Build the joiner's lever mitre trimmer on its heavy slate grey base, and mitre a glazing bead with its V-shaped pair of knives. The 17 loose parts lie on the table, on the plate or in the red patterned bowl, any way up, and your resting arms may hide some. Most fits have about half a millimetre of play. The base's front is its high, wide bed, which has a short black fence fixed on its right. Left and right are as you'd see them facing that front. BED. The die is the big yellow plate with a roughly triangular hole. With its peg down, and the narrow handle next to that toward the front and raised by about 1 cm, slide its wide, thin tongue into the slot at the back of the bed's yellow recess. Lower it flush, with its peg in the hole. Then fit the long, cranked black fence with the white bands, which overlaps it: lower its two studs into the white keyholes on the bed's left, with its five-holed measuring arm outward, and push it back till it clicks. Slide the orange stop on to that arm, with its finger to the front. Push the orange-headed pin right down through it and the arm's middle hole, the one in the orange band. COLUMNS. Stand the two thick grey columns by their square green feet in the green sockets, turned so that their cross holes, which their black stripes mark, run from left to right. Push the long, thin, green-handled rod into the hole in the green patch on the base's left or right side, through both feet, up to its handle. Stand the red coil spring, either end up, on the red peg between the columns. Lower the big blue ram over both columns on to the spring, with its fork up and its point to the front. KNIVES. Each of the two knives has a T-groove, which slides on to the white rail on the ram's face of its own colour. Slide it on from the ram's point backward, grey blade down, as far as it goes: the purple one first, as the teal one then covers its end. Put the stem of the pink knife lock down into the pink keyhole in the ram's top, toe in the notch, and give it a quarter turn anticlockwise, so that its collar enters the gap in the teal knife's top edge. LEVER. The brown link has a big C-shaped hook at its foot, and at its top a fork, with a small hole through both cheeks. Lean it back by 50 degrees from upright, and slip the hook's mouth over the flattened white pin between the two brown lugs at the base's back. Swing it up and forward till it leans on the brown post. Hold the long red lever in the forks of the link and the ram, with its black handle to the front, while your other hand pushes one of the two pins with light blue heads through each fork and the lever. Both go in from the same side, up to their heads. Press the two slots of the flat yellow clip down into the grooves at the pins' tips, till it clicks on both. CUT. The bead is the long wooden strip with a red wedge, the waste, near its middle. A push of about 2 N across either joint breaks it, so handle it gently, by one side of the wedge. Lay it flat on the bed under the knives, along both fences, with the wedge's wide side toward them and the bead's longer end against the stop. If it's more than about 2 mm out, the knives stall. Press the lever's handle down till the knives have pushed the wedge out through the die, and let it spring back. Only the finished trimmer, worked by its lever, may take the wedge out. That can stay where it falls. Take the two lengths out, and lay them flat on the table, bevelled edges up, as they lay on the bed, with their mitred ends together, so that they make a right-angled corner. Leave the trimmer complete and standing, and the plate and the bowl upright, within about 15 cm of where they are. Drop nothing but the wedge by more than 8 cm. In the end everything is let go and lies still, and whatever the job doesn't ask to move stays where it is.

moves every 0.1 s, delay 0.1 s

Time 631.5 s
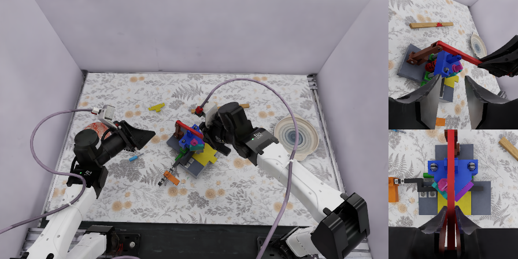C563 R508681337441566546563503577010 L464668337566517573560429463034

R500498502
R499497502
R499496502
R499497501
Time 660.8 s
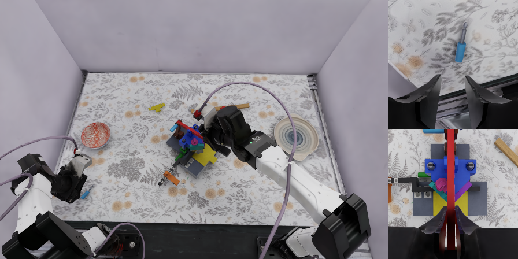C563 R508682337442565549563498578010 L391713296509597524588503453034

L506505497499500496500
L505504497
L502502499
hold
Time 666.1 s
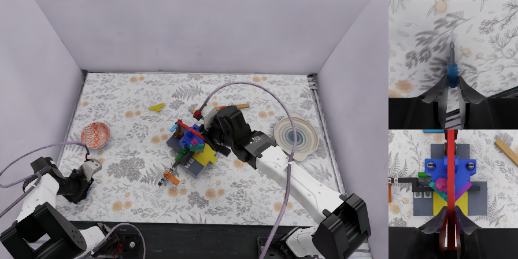C563 R508682337442565549563498578010 L395721297516596522582500442012

L504477507497499497490
L508480510495498495490
L515481516493497493490
L522483519491496491490
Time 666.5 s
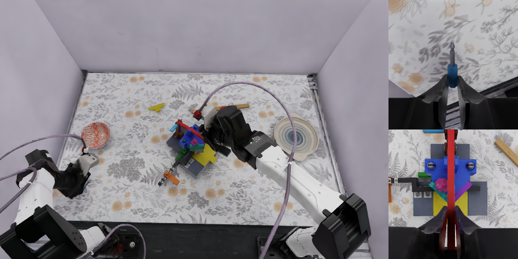C563 R508682337442565549563498578010 L395714301517596521581499441012

L532483520489496489490
L538483520488495488490
L538485516489494489490
L541486513489494489490
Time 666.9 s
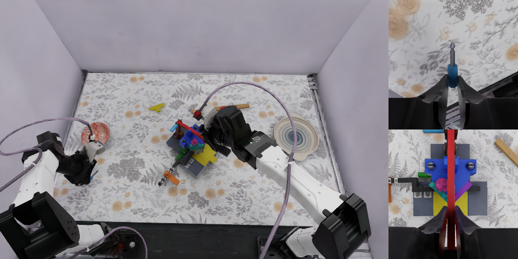C563 R508682337442565549563498578010 L403710309524596512580487441012

L544486510488494489490
L547485511488495489490
L536488507491495492490
L536488505491494492490
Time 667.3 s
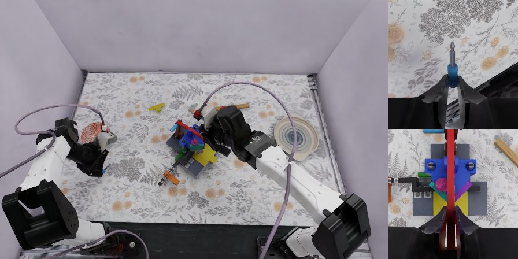C563 R508682337442565549563498578010 L415707314532595503578476443012

L539487503490494493490
L545485507489496492490
L537488505491497494490
L537488503491496494490
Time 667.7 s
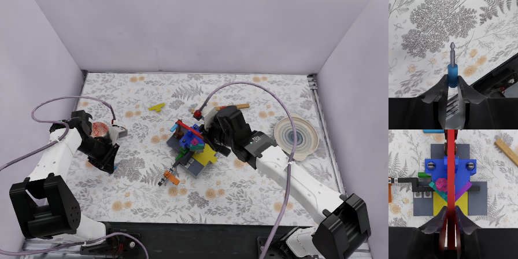C563 R508682337442565549563498578010 L426705316537593497577468445012

L538487501490496494490
L546485503490496494490
L538487502492497495490
L538487500492497495490
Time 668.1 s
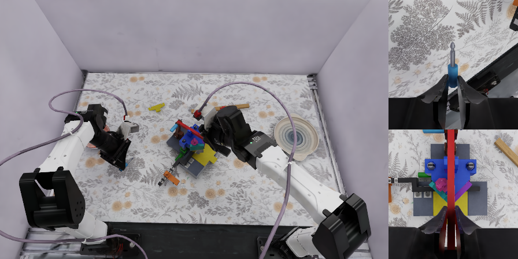C563 R508682337442565549563498578010 L437702318540591490576461447012

L538486500491496495490
L545484503491497495490
L537487502493498496490
L537486501493497496490
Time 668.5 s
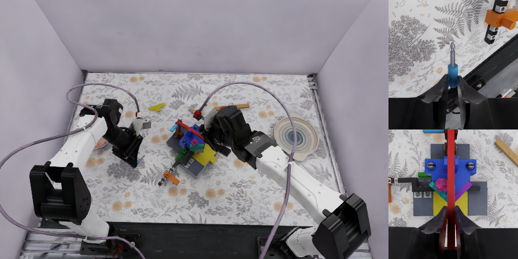C563 R508682337442565549563498578010 L448699319543589485574456449012

L537485501494497496490
L542483504494497496490
L548482506496499495490
L548482507496499495490
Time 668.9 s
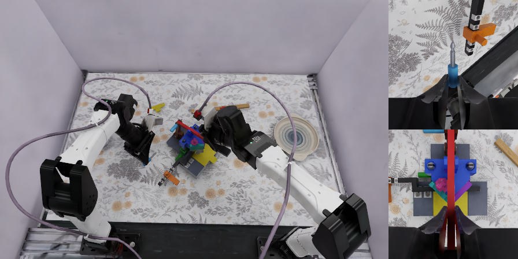C563 R508682337442565549563498578010 L459696321545588482573453450012

L537485505497498496490
L534485507498498496490
L532485508499498496490
L532484513501498495490
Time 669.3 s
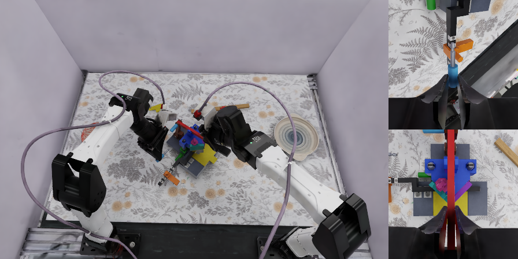C563 R508682337442565549563498578010 L470693323547586481570451449012

L532485514503498495490
L527486513503498495490
L524487515504499495490
L521488515504499496490
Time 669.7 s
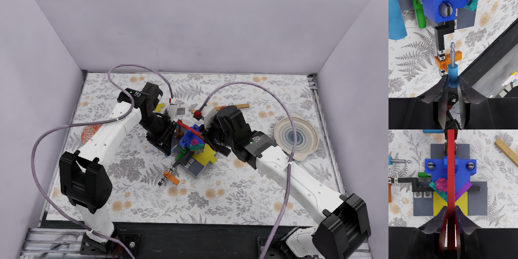C563 R508682337442565549563498578010 L478689327550585484569450448012

L519489515504499496490
L514492510503499497490
L513493510502499497490
L511494509502499497490
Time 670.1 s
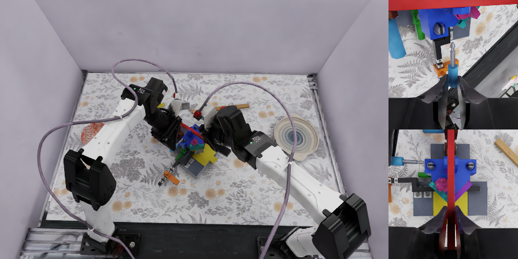C563 R508682337442565549563498578010 L482687330551585487568451446012

L511495509502499497490
L511496507
L512495508
L511495508
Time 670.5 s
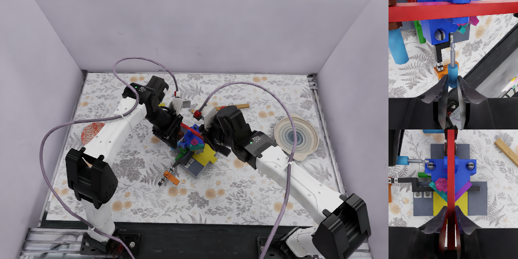C563 R508682337442565549563498578010 L483687332552585488568451446012

L511496508
L510496506
L509496505
L508496503
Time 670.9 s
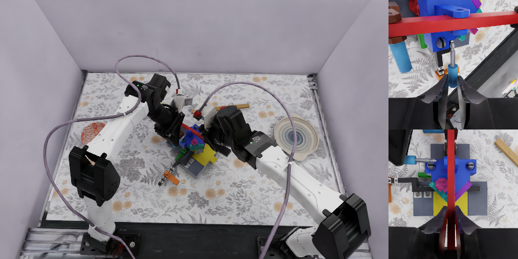C563 R508682337442565549563498578010 L485687334552585489568451445012

L507496501
L506495500
L506495500
L506495500
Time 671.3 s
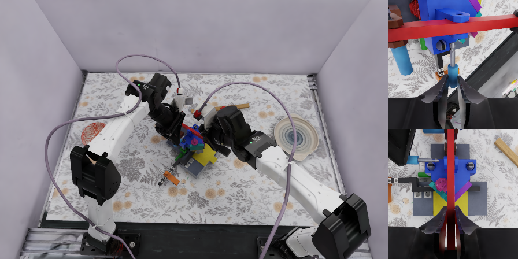C563 R508682337442565549563498578010 L485687335552585489568451445012

L505496500
L503498499
hold
hold
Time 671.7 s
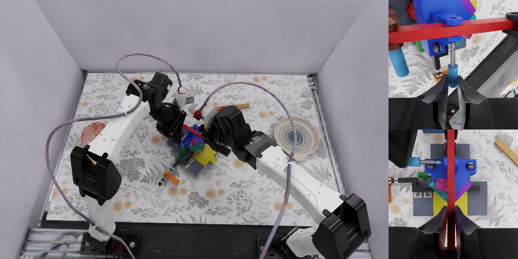C563 R508682337442565549563498578010 L487686335553584489567450445012

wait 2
L500501500
R500500499 L501500500501500500490
R502500500 L501501500501499499490
R504500501
R504499501 L502501501
R504500500 L502500502
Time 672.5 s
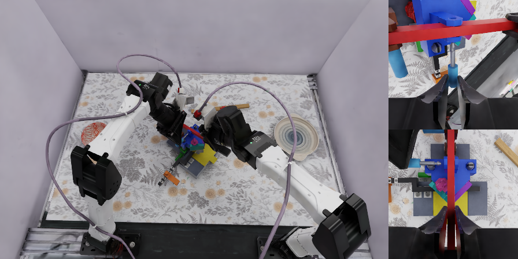C563 R508682337442565549563498578010 L487686334554584489568449447012

R502499499 L502499503
R502500498 L502499503
R503499498 L503499504
R503499499 L503499504
R503500498 L503499505
R502500498 L504499505
R502500498 L504499506
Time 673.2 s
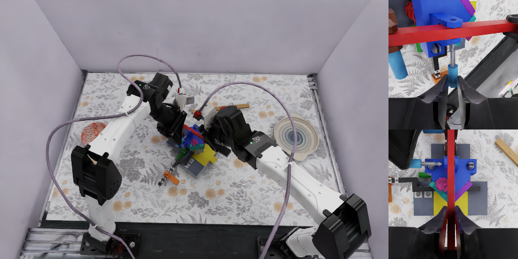C563 R508682336442565549563498578010 L487687335554583488568449447012

L504498506
L503498506
L503498505
L502499503
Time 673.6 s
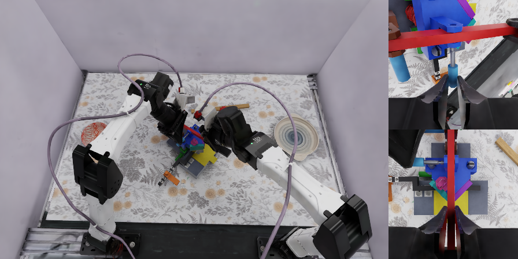C563 R508682336442565549563498578010 L488687335554583489568449447012

L502499503
L502499503
L502499503
L502499503
L502499503
L502499502
L501499502
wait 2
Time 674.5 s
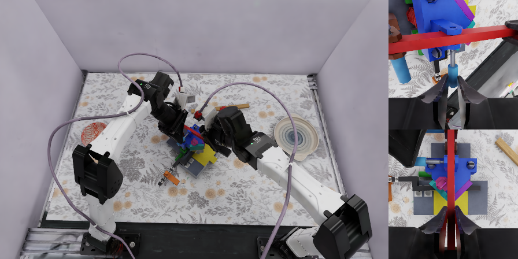C563 R508682336442565548562498578010 L488686336554583490567449446012

L499499501
L498499501502500499490
L497499501
L497500501
L499500501
L501500500
L501500501
L501500502
L502500503
L503500504
L504500506
L505500507
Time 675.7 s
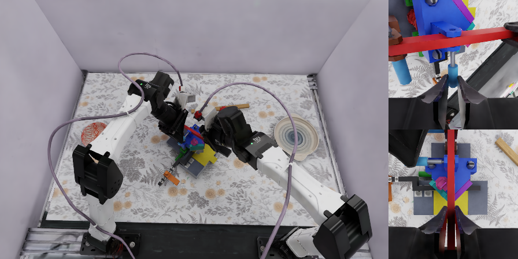C563 R508682336442565548562498578010 L489686337555583490567450446012

L505499507
L505499506
L505499504
L504499504
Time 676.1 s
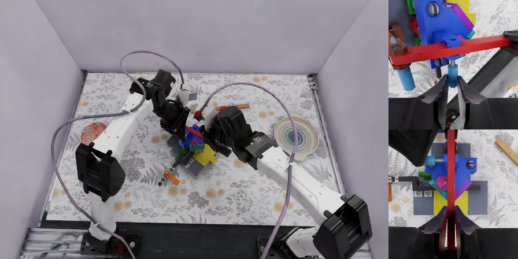C563 R508682336442565548562498578010 L490687339555583492567450445012

L503499502
L503499502
L502499501
L502499501
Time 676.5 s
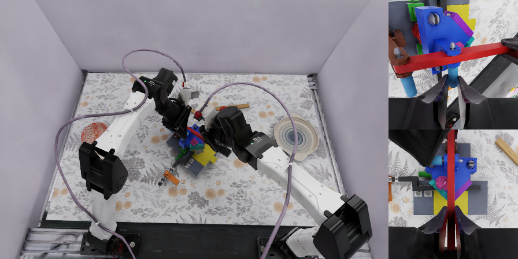C563 R508682336442565548562498578010 L492687341556583493567450444012

L502498500
L502498501
L502498502
L503498503501500499490
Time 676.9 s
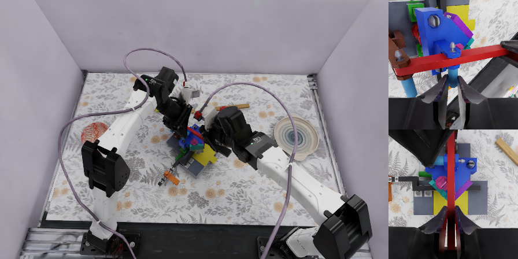C563 R508682336442565548562498578010 L492686341555583491567450445012

L503498503
L503498503
L503498503
L503498503
L503498503
L503498503
L503498503
L502498503
L502498503
L502499503
L502499503
L502499503
L502499502
L502499502
L500500500500500500490
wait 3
R498501500500500500517 L498500500500500500517
R496502501500499500517 L496500500500500500517
